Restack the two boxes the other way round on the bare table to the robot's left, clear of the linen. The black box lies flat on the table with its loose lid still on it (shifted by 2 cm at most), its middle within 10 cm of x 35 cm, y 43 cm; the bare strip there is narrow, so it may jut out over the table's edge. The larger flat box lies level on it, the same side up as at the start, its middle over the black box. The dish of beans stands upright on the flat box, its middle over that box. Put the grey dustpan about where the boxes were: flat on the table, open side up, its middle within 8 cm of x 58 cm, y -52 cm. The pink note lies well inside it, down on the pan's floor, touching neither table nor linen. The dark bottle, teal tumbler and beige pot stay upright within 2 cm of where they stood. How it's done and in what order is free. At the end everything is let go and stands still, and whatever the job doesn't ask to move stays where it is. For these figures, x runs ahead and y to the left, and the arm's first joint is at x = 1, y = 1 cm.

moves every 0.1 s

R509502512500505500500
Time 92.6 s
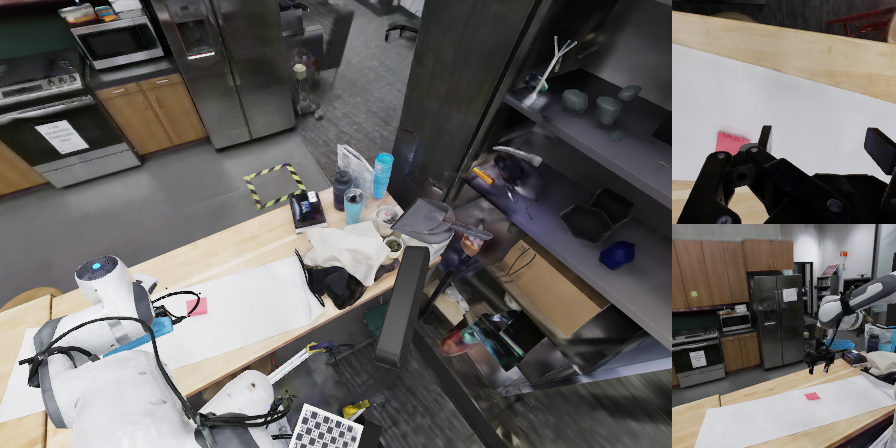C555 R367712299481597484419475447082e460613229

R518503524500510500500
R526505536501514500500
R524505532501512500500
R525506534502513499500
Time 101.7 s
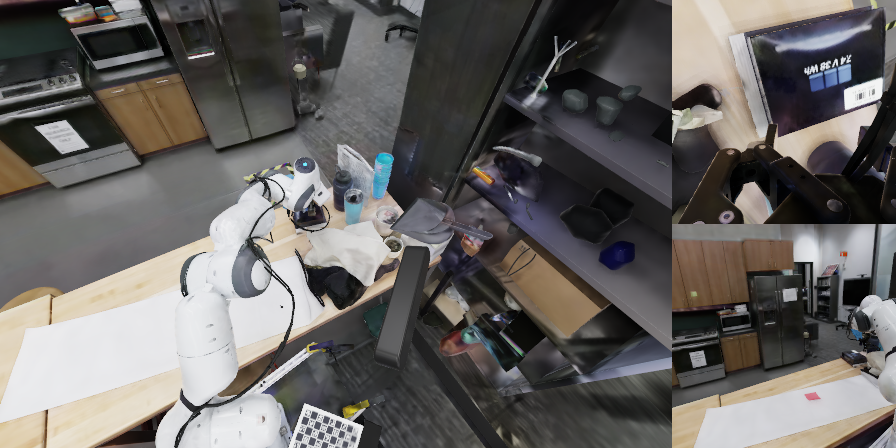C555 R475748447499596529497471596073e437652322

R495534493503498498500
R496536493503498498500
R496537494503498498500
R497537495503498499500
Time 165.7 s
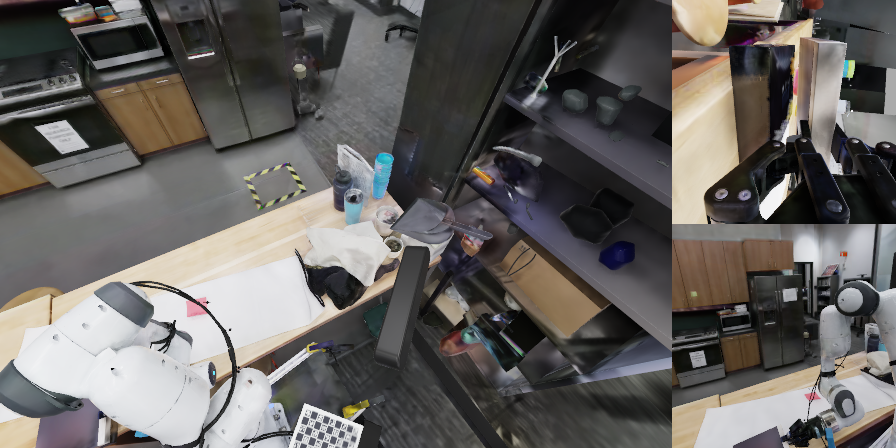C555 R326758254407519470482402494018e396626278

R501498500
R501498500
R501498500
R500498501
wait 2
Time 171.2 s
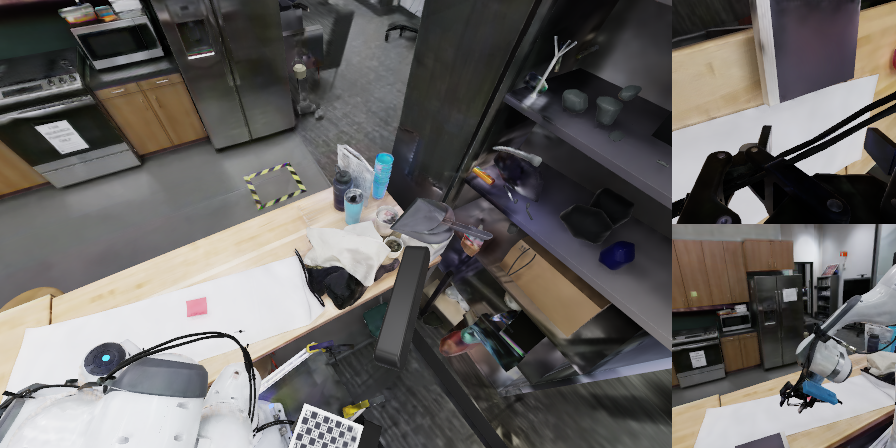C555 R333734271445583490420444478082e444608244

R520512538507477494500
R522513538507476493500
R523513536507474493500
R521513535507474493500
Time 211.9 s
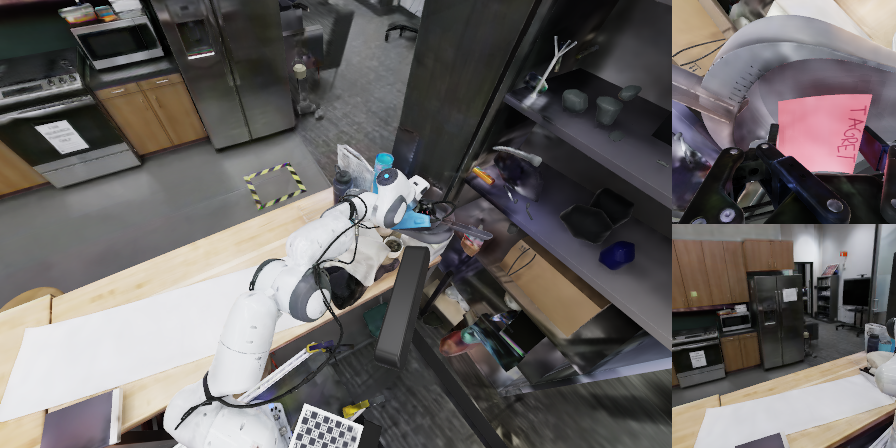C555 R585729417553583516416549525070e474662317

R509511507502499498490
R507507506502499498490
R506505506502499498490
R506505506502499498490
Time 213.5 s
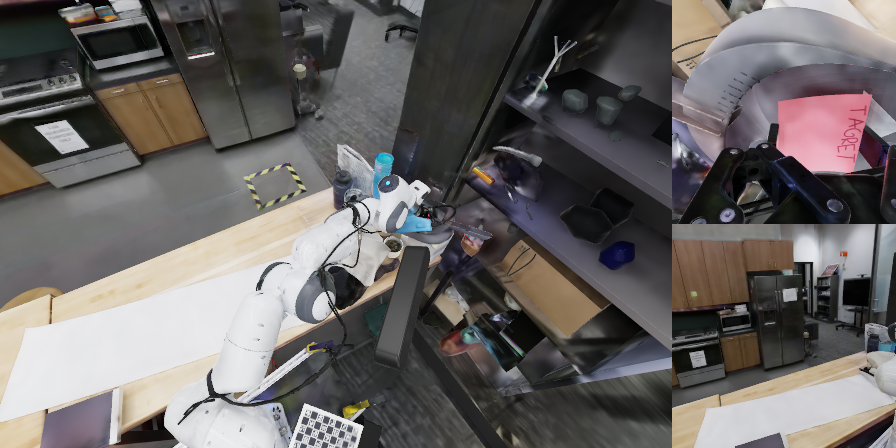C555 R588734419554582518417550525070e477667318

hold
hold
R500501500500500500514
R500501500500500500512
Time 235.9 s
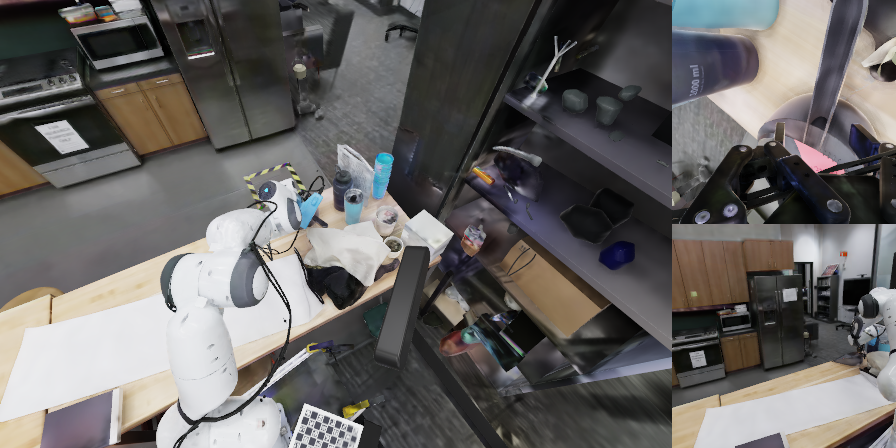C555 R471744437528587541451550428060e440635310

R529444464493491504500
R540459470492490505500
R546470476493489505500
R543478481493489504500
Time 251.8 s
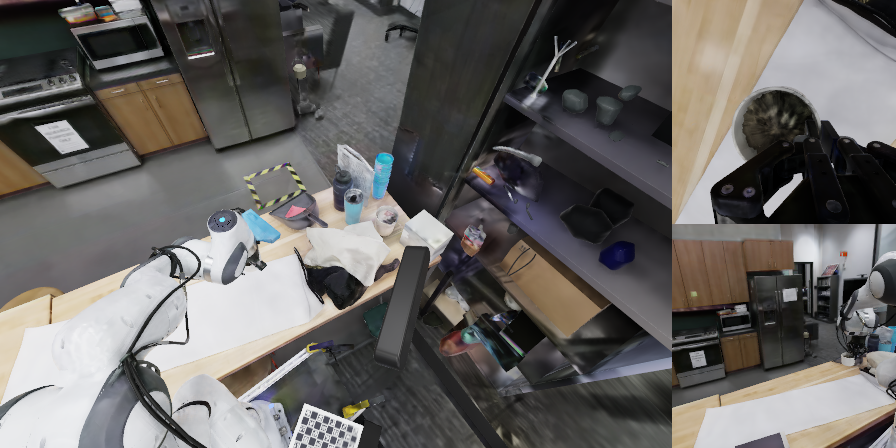C555 R429726365497599517577513438007e421609249

R460486493503494501494
R459486491504493501494
R453487489504492501494e501501475
R460487492504493501494e504501479
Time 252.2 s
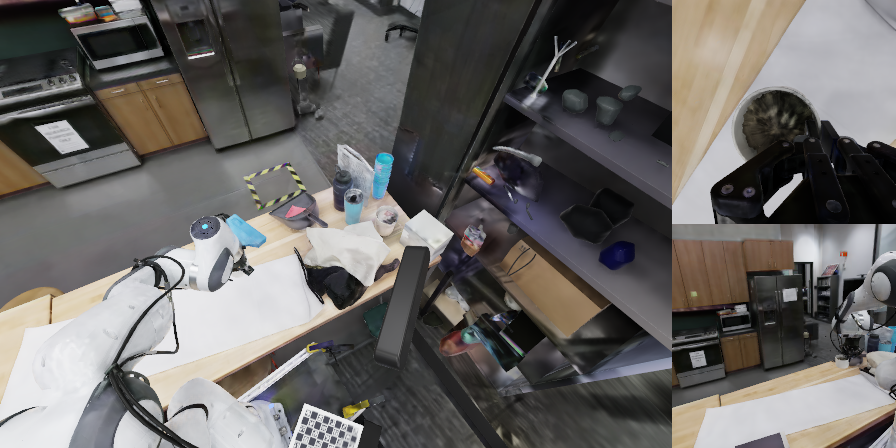C555 R419727360496598517581513442007e420610244

R459487490503493501494
R460487489503493501494
R456488487503492501494
R463486491503493501494
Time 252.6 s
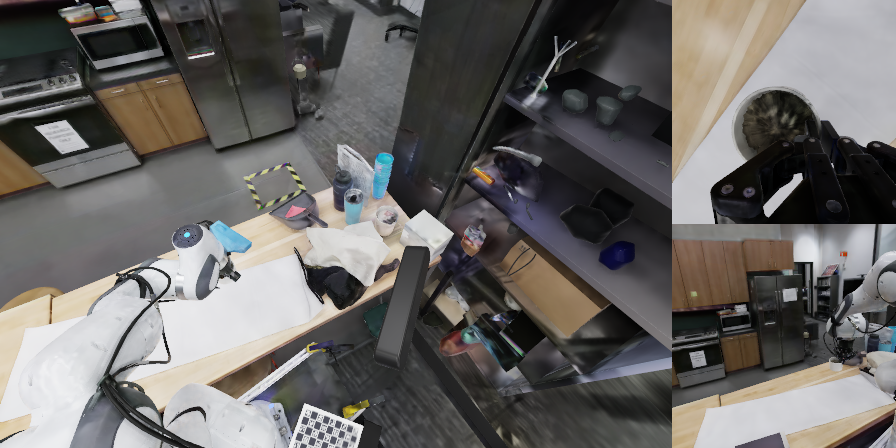C555 R409728355495599517584513447007e421610240

R460486489503493501494e506501480
R458487487503492502494e507501480
R453488483503491502494
R463487488503493501494
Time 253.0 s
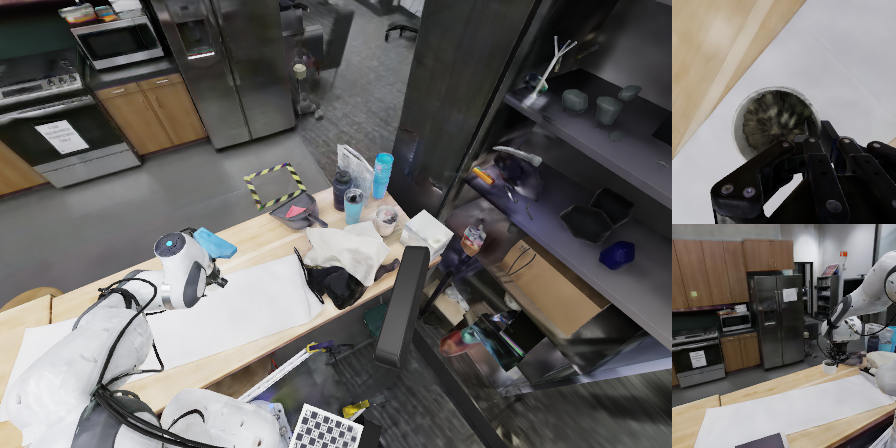C555 R399729349494599516587513453007e423610237

R462487486503492501494
R460487484503492502494
R454488480503491502494e508502481
R461487485503493502494e508502484
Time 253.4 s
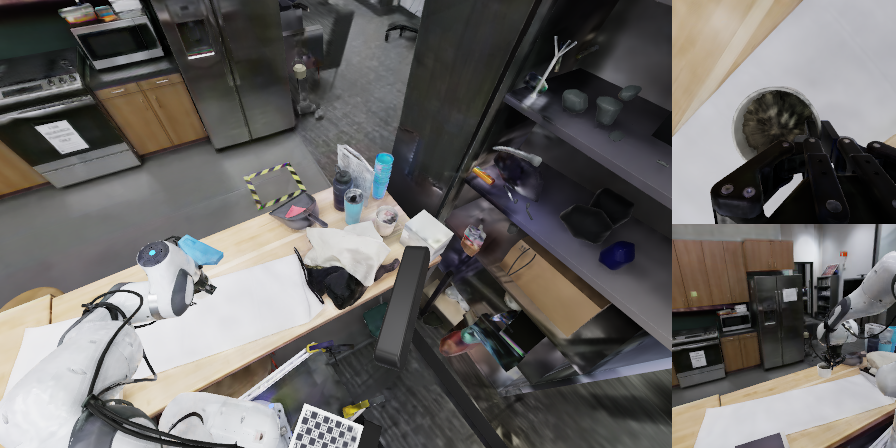C555 R390730343494599516591512459007e424610233

R460487483503492502494
R461487482503491502494
R457488478503490503494
R464488483503492503494
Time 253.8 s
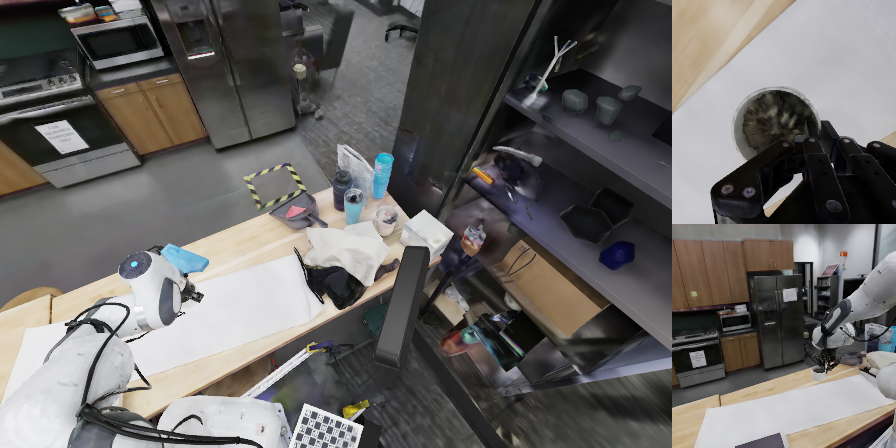C555 R381731336492599515593512466007e425611231

R462488480503492503494
R460488477503491503494
R455488473502490503494
R462488479502492503494e509502488
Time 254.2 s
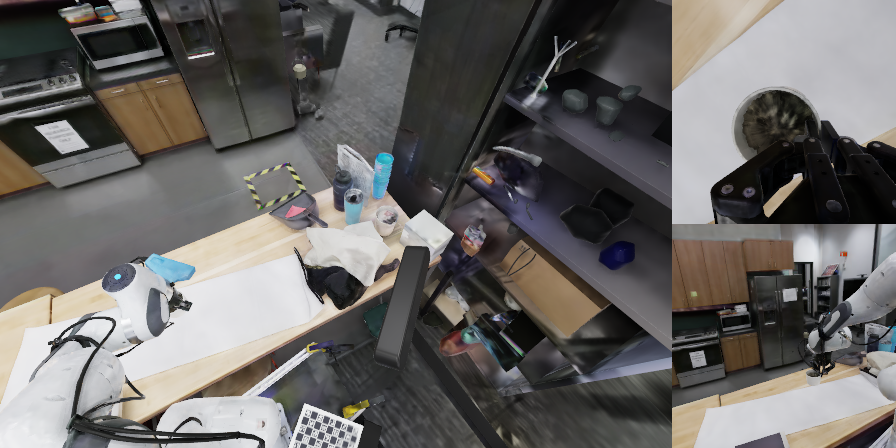C555 R373732329491598515596513474007e427611228

R462488477502491503494e510502488
R461488474502490503494
R458489470502489503494
R464488476502491503494
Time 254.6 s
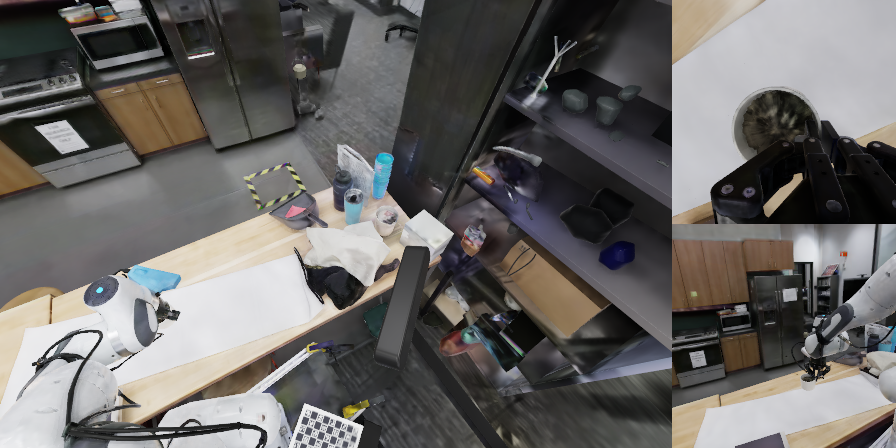C555 R365733320490598514598512482007e429611226

R463488474502491503494
R462488471502490503494
R459489466502489504494
R464488471501491504494
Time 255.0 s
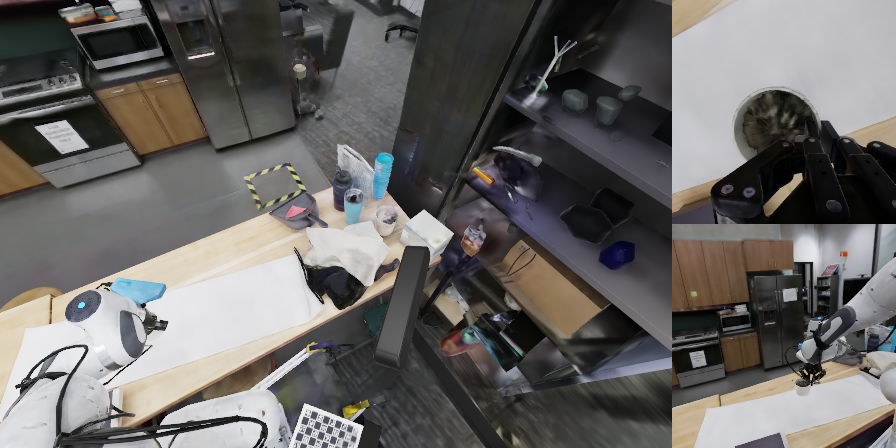C555 R358733312489598514599512491007e430612225

R464489469501491504494
R464489467501490503494
R461489462501488503494
R464489468501490504494
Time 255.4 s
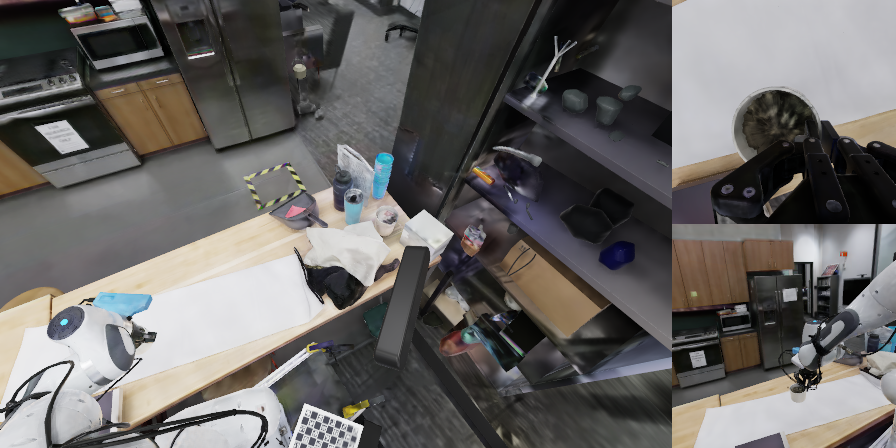C555 R352735302488598513599512500007e432612223

R463488466501490504494
R462488464501489504494
R459489459500488504494e508500499
R462488465500490504494e507499501
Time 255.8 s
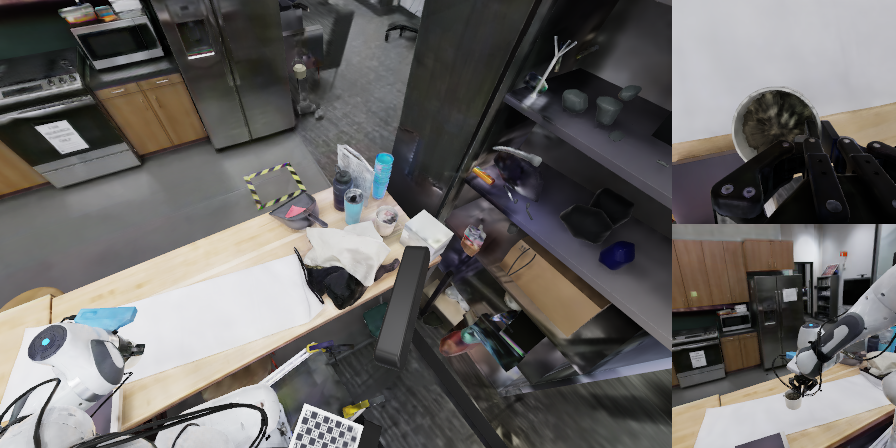C555 R346735293487598512599512509007e433612222

R460489463499490504494
R459490461499489504494
R455491457499488503494
R458491463498489503494
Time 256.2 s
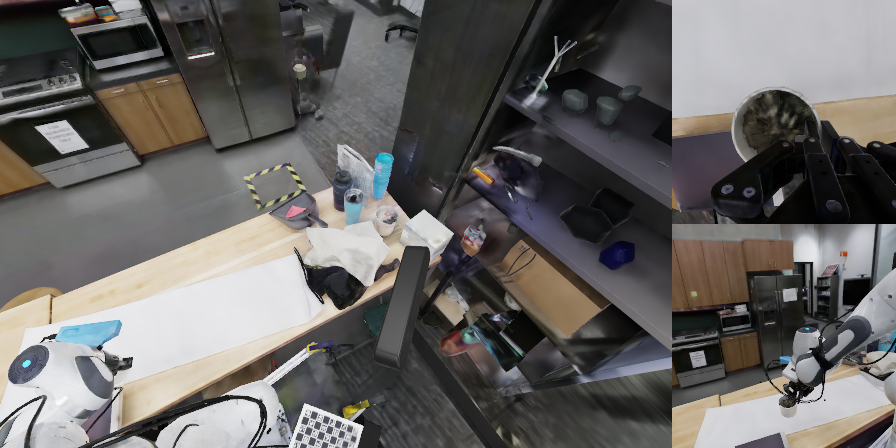C555 R341736283485598512598513518007e435612221

R457490461498489503494
R456491460498488503494
R453491455498487503494
R457491461498489503494
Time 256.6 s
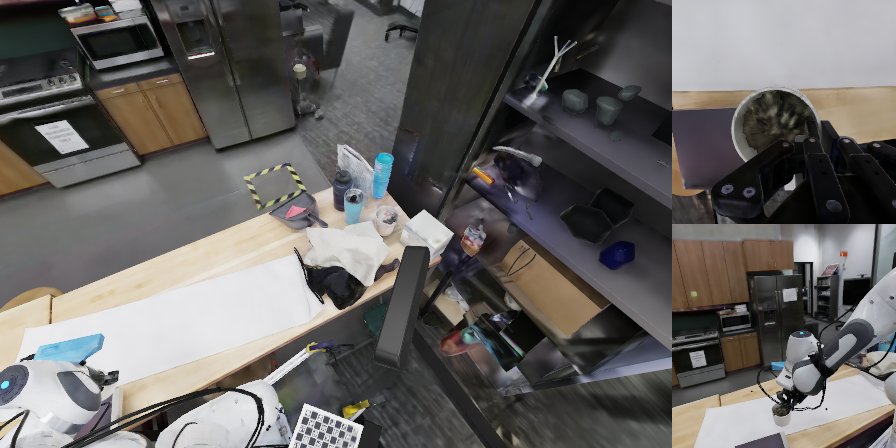C555 R334737273484598511595513527007e433612223

R457492459497489503494
R456494458497489503494
R454495454497488502494
R460494462497490502494
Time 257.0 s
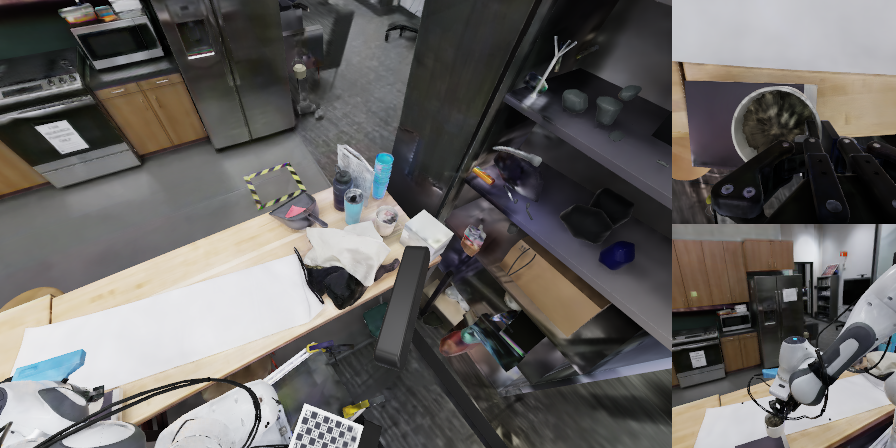C555 R328738263483598509592513536007e431611225

R462503466497492502494e477495532
R465510472497494503494e471495540
R466516473496495503494
R468514474495496503494
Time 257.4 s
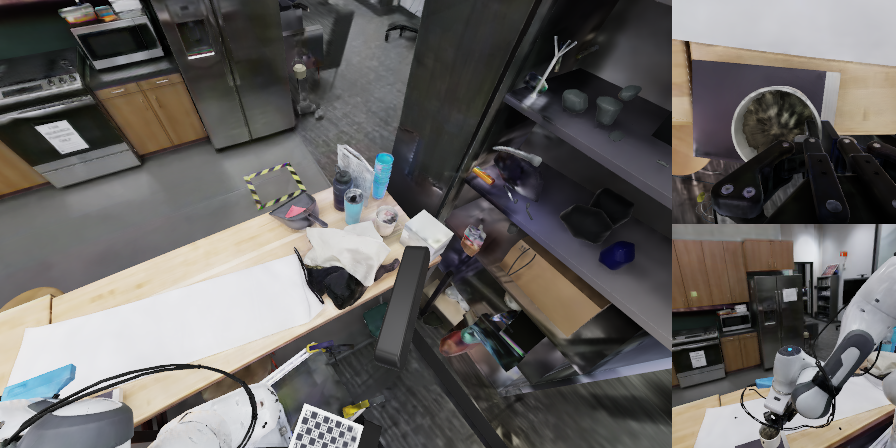C555 R324744256483598511590512541007e425611232

R470511479494497503494
R471506483494498503494
R472503487495499503494
R472498489495499504494
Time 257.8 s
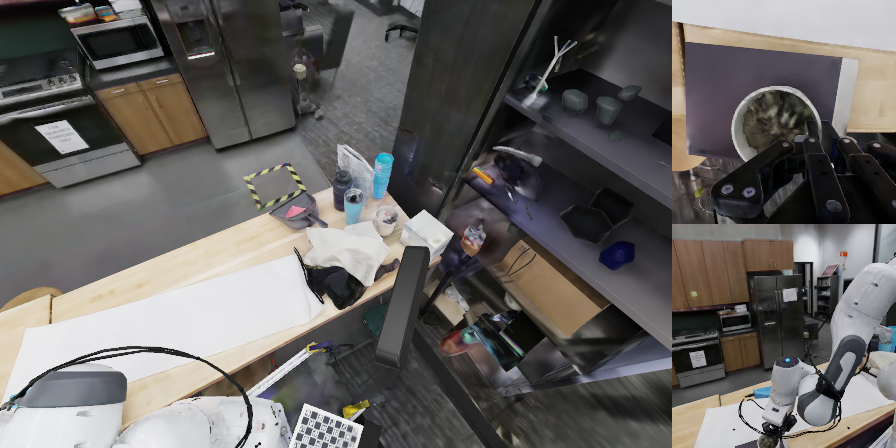C555 R323751252483598508590512542007e418611240

R473495492496499504494
R475493493498499503494
R477494495499498503494
R477495498500498503494
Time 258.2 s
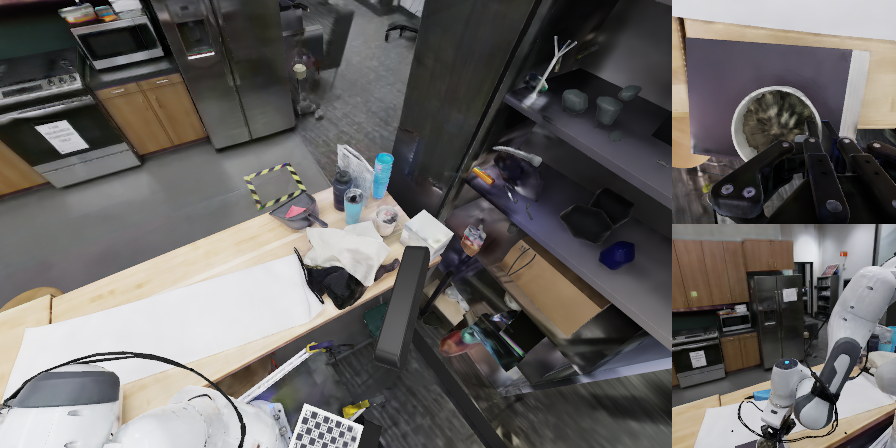C555 R322753251483598505591514540007e415611240

R478496499501497503494
R480497499501497503494
R482497499502497502494
R483496499502497502494
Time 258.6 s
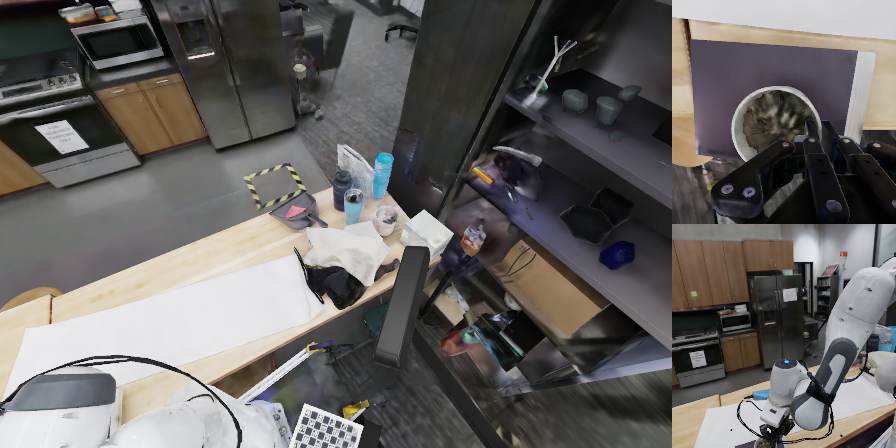C555 R320754251482598504591515540007e414612240

R483496499503497502494
R483496499503497502494
R483496499503497502494
R484496499503497502494
R484496499503497501494
R484496499503497501494
R484496499503497501494
R484496499503497501494
R484496499503497501494
R484496499503497501494
R484495499503497501494
R484495499503497501524
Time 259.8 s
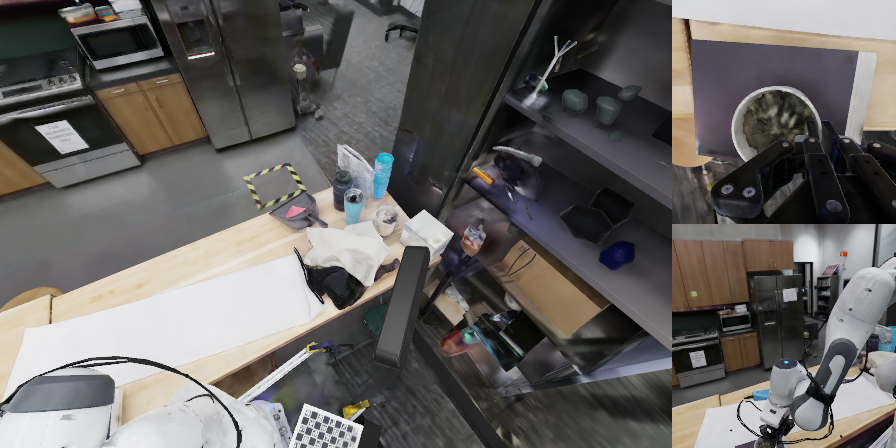C555 R320754251481598504590516540007e414612239

R484495499503497501524
R484495499503497501523
R483494498502497502514
R484493498501498502506
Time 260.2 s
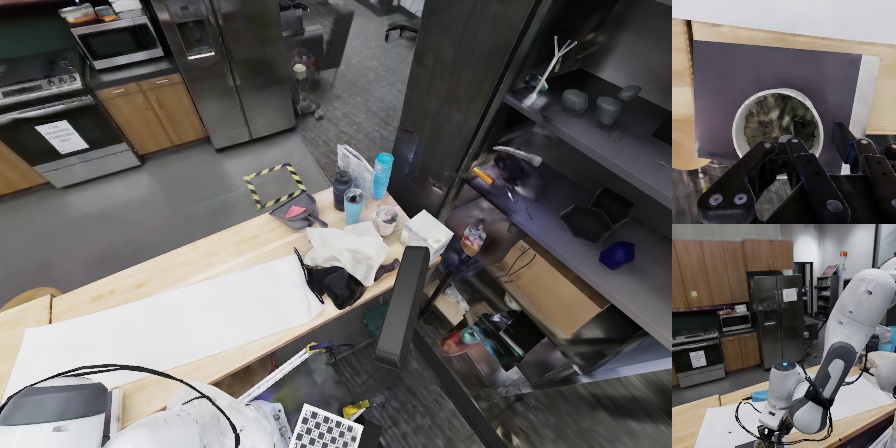C555 R319754250481598506590515542030e413613237

R488494499
R493495500
R498497501
hold
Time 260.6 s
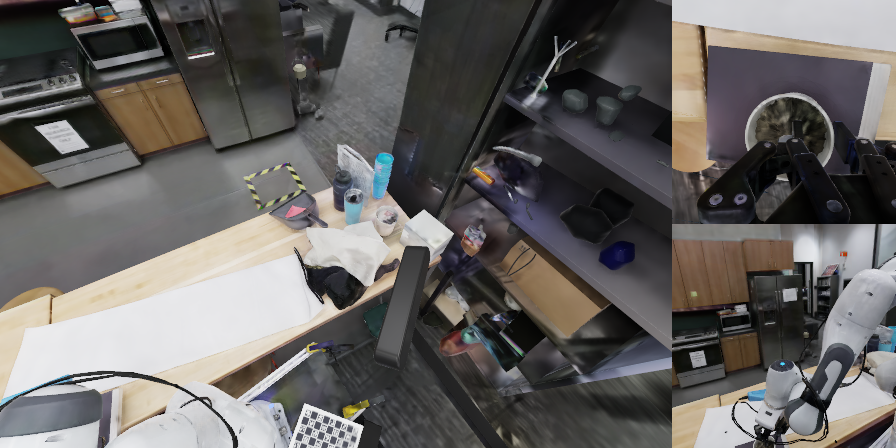C555 R316753251480598507589515543030e412613235

R501499499
R502499498
R502499496
R507488495
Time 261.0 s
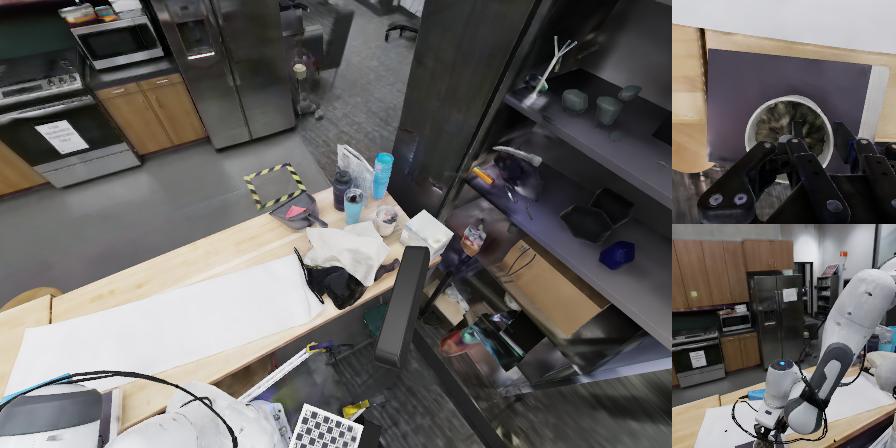C555 R316753251480598507589515543030e413613236

R506482496
R508479495
R511485491496501500500e521491522
R516487491496501499500e523494501
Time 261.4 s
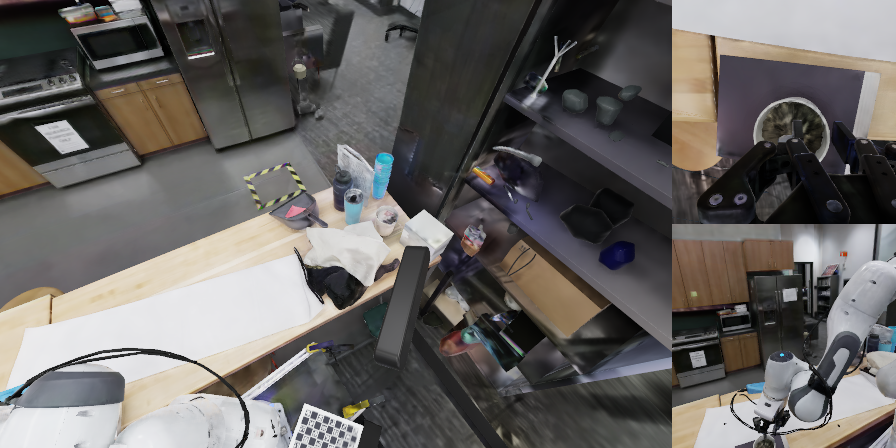C555 R316746252479598507589516543030e418611240

R516488491497501499500
R515476495
R512458504
R510441513505500501500
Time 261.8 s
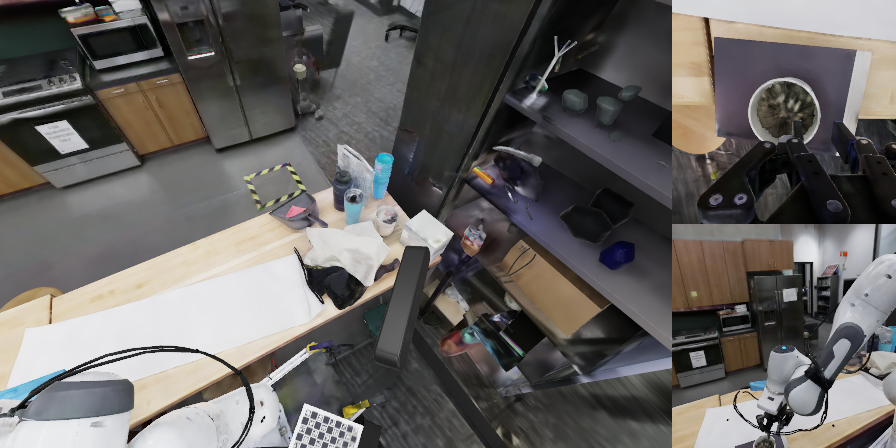C555 R320741250482598500590516541030e424610236

R508428518506500502500
R507422519506500503500
R506440513505500503500
R506461508504500503500
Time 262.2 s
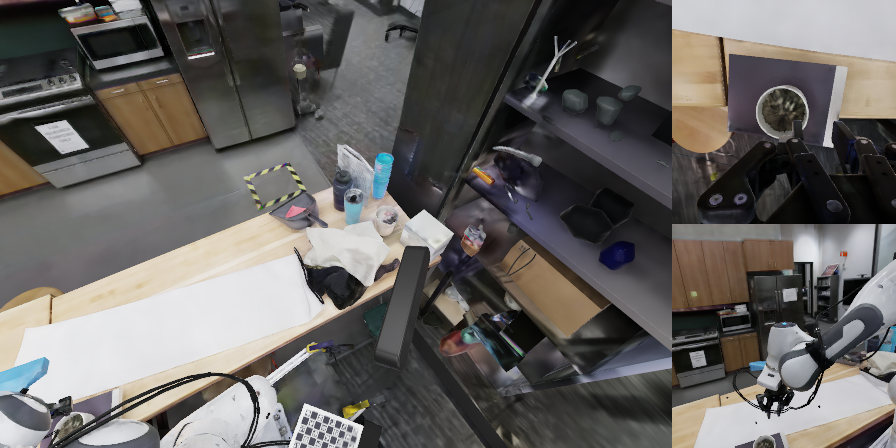C555 R321724255482598503589515542030e436611225

R506481503503500502500
R505492501
R505495501
R504496502
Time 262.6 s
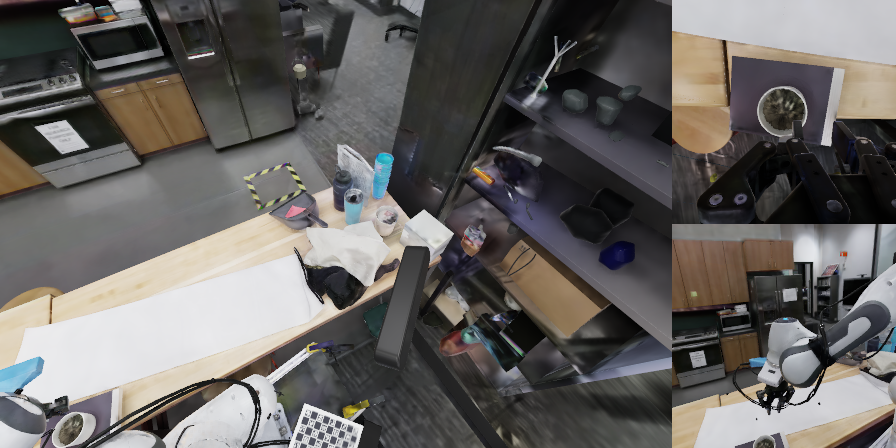C555 R321721255481598504589515543030e439612222

R504496502
R504497501
R503498500
R502499500
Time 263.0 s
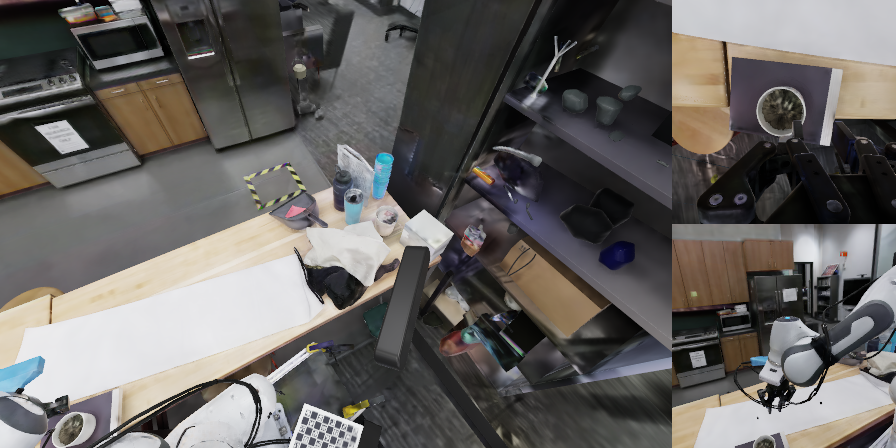C555 R322720255480598505589516543030e440612222

hold
hold
hold
hold
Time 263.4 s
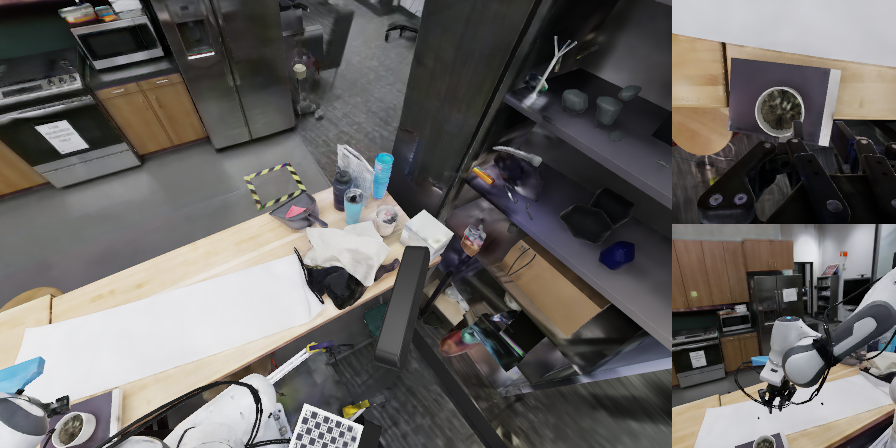C555 R322720255480598506589516543030e441612221

hold
hold
hold
hold
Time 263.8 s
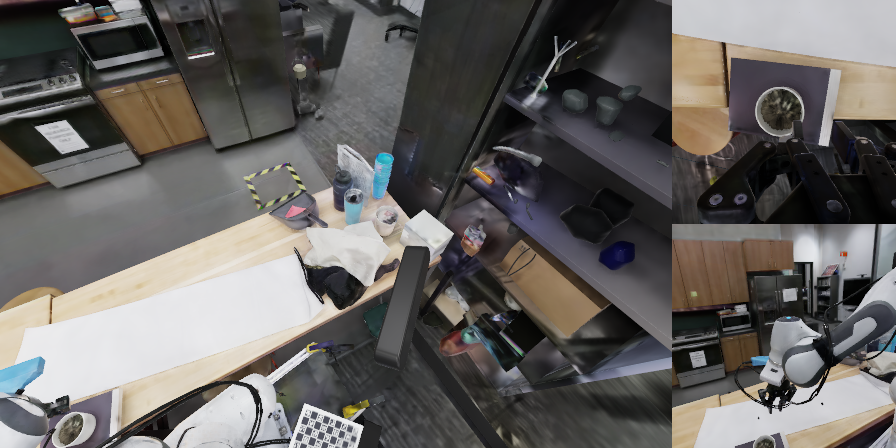C555 R322720255480598506589516543030e441612221

hold
hold
hold
hold
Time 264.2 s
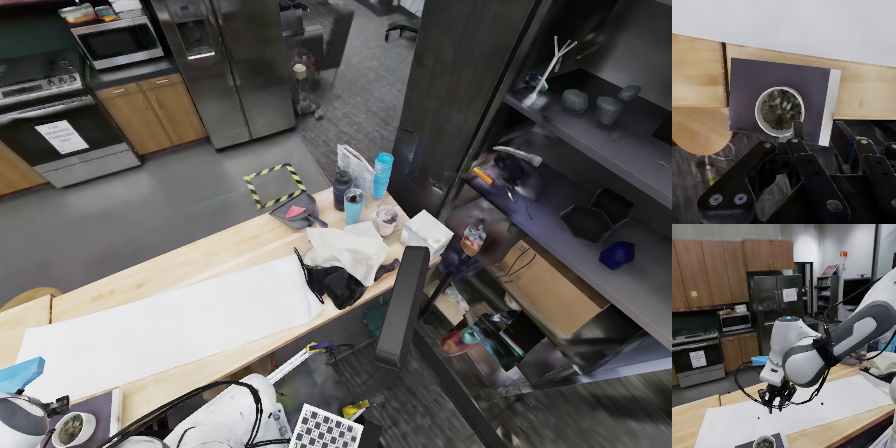C555 R322720255480598506589516543030e441612221

hold
hold
hold
hold
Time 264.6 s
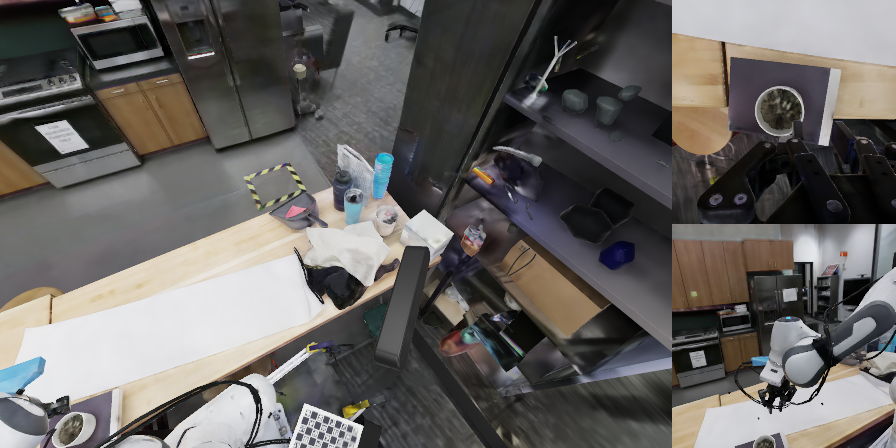C555 R322720255480598506589516543030e441612221

done
